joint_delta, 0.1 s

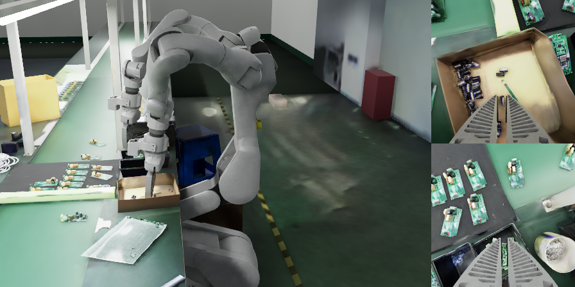R joints 40 -49 -138 -118 175 -9 -59, 215 -195 89, 15 -5 -99, -30 -95 0, 9. L joints -43 41 153 -138 -156 4 44, 98 150 20, 15 -2 -99, -16 -99 0, 16. Base. Camera -54 1752 802, -5 -94 -34, -100 6 0

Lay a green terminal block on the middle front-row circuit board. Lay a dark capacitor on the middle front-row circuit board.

R500500500500500500500497 L501494502500498495497495 B500500500
